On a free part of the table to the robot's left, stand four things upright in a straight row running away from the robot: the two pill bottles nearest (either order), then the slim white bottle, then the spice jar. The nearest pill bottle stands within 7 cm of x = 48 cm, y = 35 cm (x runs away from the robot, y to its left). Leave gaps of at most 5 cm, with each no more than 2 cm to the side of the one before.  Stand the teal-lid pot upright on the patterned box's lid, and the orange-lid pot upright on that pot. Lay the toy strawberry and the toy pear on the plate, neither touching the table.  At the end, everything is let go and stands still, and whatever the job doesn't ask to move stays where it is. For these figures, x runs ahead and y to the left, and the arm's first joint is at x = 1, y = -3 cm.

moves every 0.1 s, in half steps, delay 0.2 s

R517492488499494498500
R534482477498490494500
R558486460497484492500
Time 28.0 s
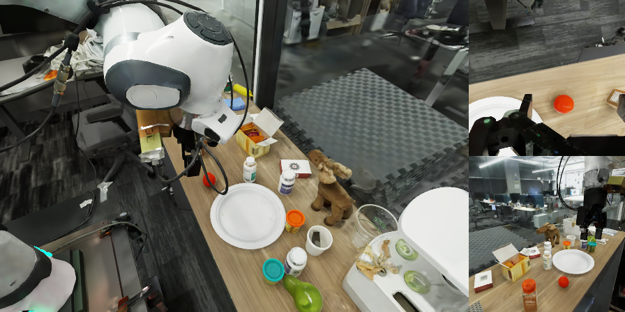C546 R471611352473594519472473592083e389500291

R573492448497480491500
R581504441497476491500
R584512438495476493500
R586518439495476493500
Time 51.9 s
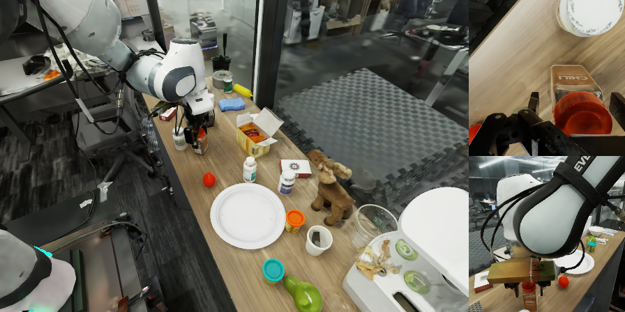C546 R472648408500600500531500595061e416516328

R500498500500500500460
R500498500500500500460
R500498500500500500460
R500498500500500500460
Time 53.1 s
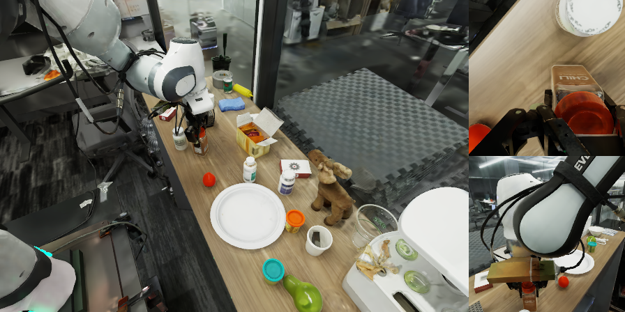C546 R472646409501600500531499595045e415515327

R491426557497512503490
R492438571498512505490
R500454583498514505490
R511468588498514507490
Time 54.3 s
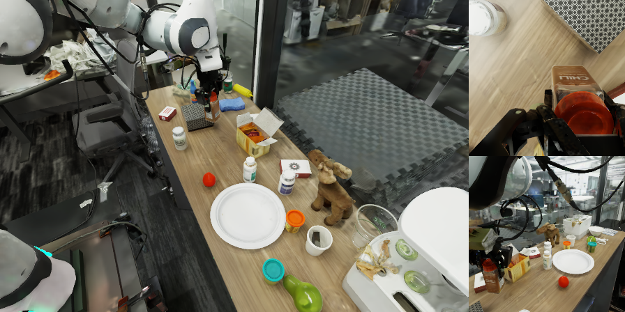C546 R485628434503600501548498588045e420524337

R548560532498510507490
R530562523499508509490
R516558520499506509490
R510554516499506509490
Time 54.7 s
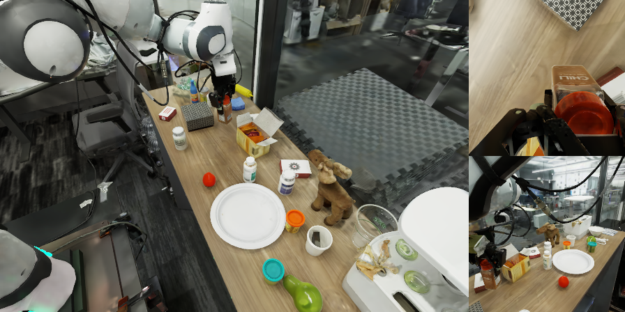C546 R494635437504600500552498585044e425533343

R507548512501506508490
R504538511501506508490
R502536512503504508490
R500532513503502508490
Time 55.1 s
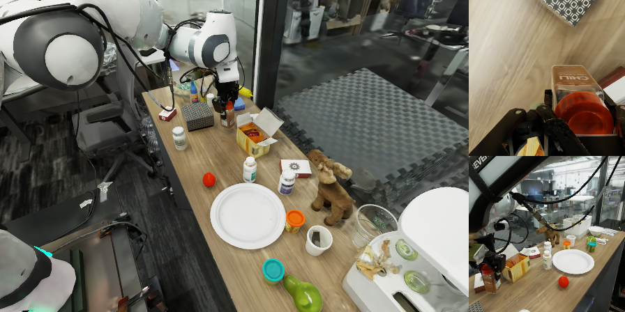C546 R496641437503600499554500584044e427537345

R498534513503502508490
R498536513503502508490
R499538515504502505490
R499536515504502505490
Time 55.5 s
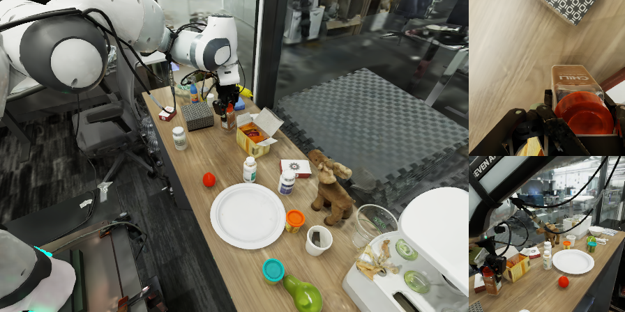C546 R496643437502600498554501584044e428538346

R501530515504502505490
R500524513504502505490
R500520513504502505490
R498518513504502505490
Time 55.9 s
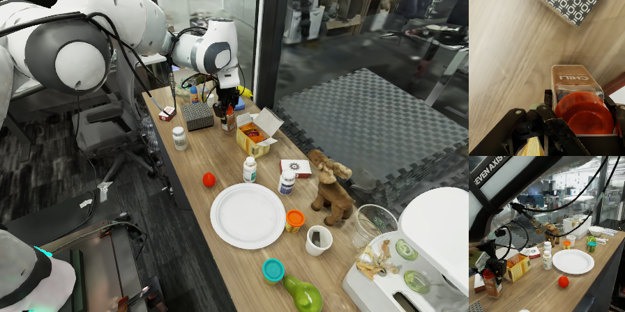C546 R496645437502600498554501584044e428539346

R498518513504502505490
R498518513504502505490
R500516513504500505490
R502512510
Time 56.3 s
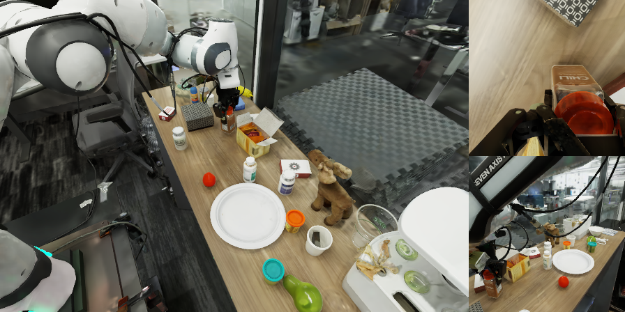C546 R496646438501600499555500584044e429540347

R502508506
hold
hold
R499496498
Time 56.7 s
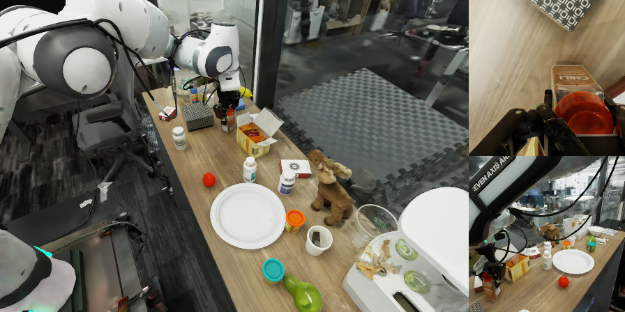C546 R496648439500600500556500583044e429542347

R499496498
R499498496
R499498496
R499498496
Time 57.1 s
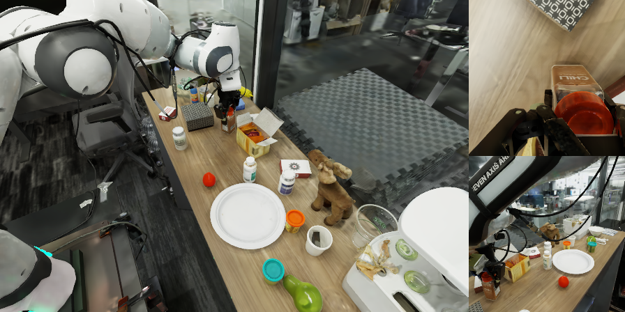C546 R496648440500600500554500584044e429542347

R499498496
R497498497
R497498497
R497498497498502501539
R497498497498502501539
R497498497498502501539
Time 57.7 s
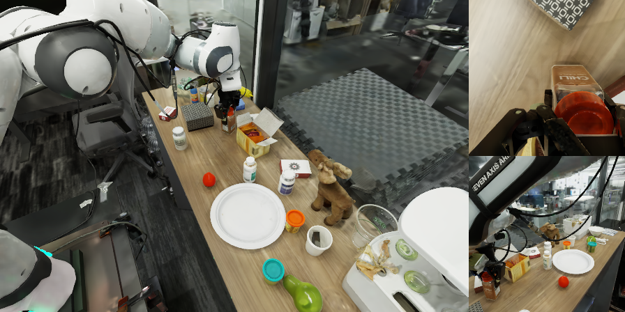C546 R496648439500600500554500584044e429542347

R497498497498502501531
R497498497498502501522
R497498497498502501513
R497498497
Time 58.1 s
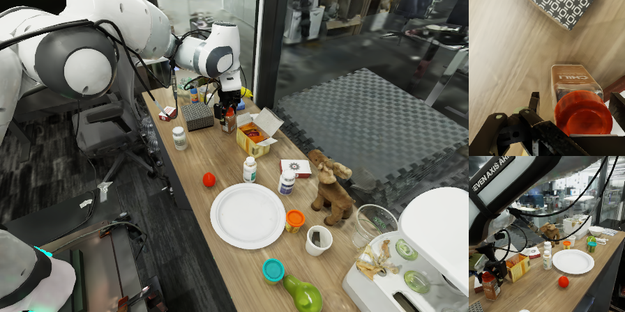C546 R496648439500600500554500584079e429542347

R497498497
R497498497
hold
hold
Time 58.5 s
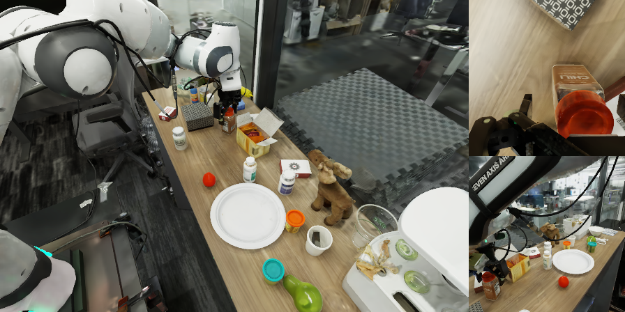C546 R496647439500600500554500584083e429542347

hold
hold
hold
R498476501
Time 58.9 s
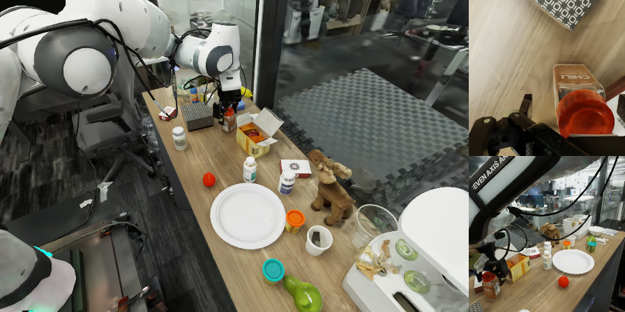C546 R496647439500600500555501583083e429541347

R500450500
R502424495500490500500
R504406488502482499500
R510414464502470499500
R517428443500462500500
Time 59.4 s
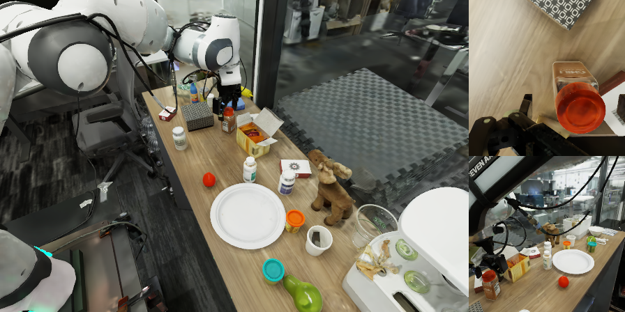C546 R496639439500600499554501584083e428538345

R522452420500456500500
R523470404499454503500
R520482397501452502500
R518488398501452502500
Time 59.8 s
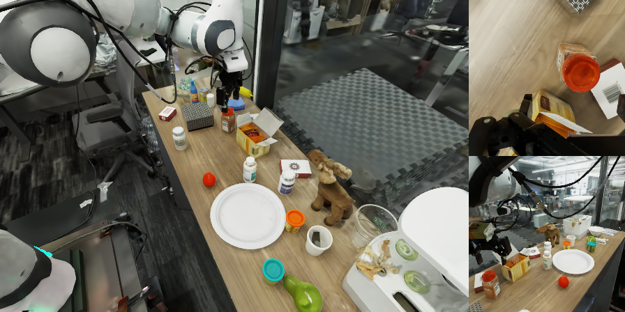C546 R500628431500600499539500592083e427532340

R519490400502450499500
R518492404504450499500
R519496406505450496500
R522498407505452496500
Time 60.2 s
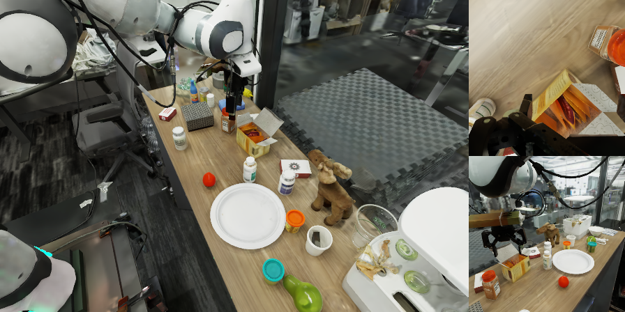C546 R504626416498600498519503598083e427525333

R522500407505452496500
R523502406505450496500
R524504408507450495500
R525506410507450495500
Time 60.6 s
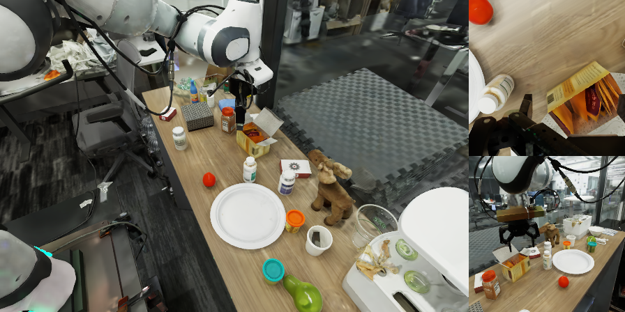C546 R508625402497600497499503600083e427520325

R523512411507450495500
R521516418507454495500
R515514441507464495500
R511518455507468495500
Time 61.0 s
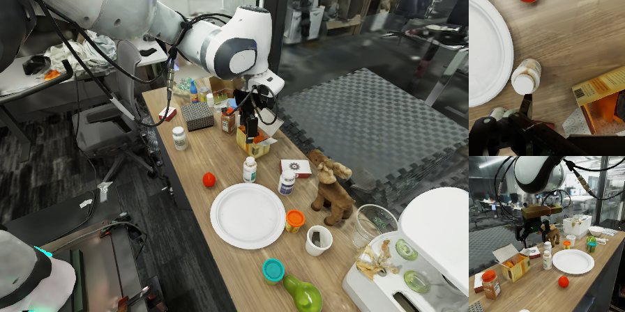C546 R512627388497600497478502597083e426517320

R509520467506470494500
R509522473506470494500
R510522475506474494500
R510514481506478494500
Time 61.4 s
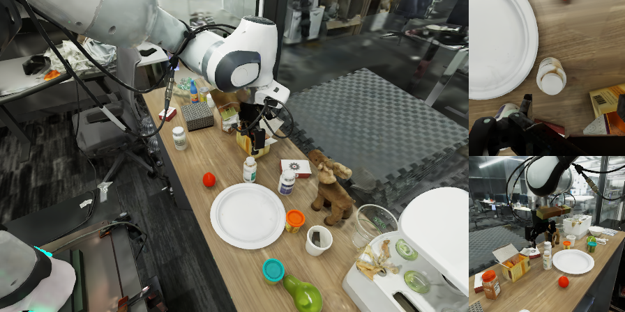C546 R513630381497600498466501594083e426516317

R510514488504482494500
R508514493504484494500
R509516497504486494500
R510518498506488494500
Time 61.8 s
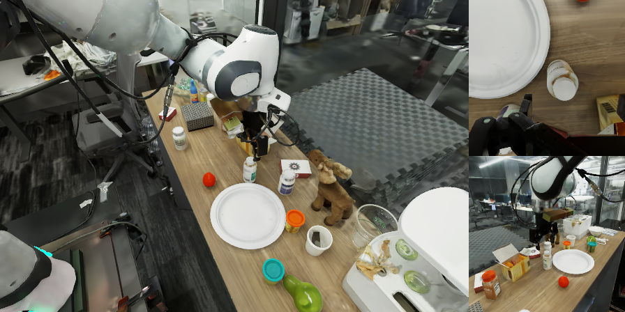C546 R514632378497600497461501592083e427516316

R512522498506488494500
R512522498506488494500
R513518500504488494500
R514512503504490494500
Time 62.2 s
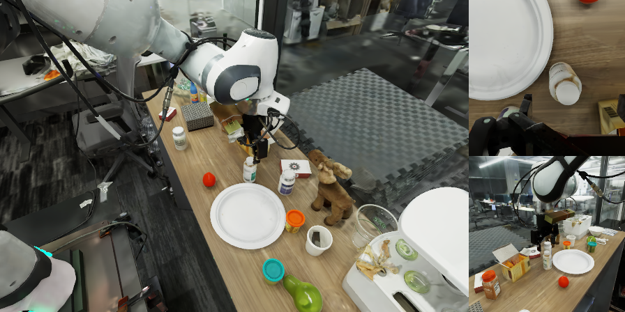C546 R513634377497600498459501591083e427516316

R515510505504490494500
R515508507504490494500
R515508507504490494500
R512508504504492494500
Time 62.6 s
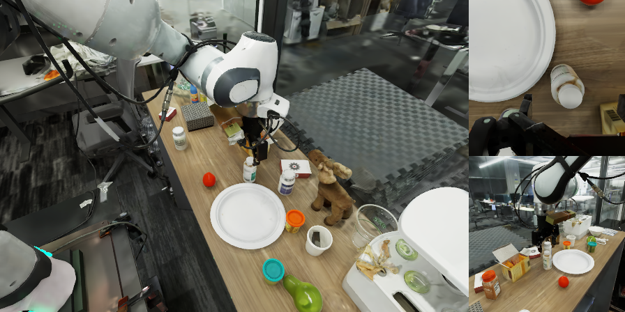C546 R514634377498600498458501591083e427516315

R509508501503496497500
R506506500
hold
hold
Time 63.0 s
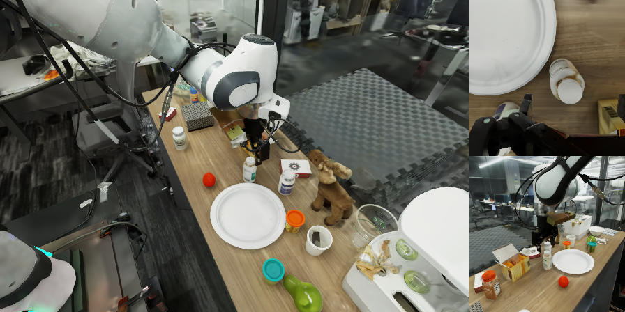C546 R515636377499600500455499589083e428516315

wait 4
R500520500
R500540500
R498552501
R497546499
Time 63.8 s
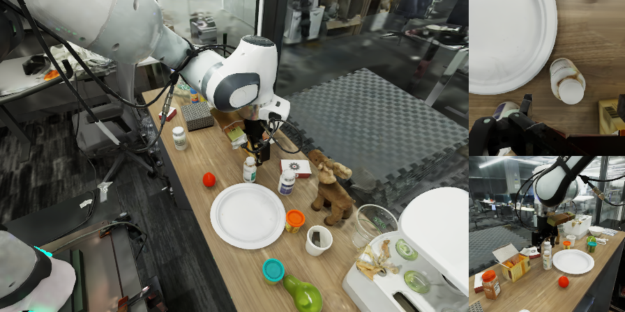C546 R515637378500600500455500589083e429517315

R497542499
R499534498
R499528498
R499526496
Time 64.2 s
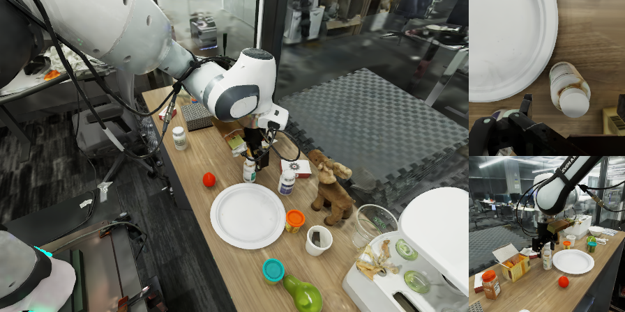C546 R515644378499600500454499589083e431519317

R499524496
R499522496
R499522496
R501522496
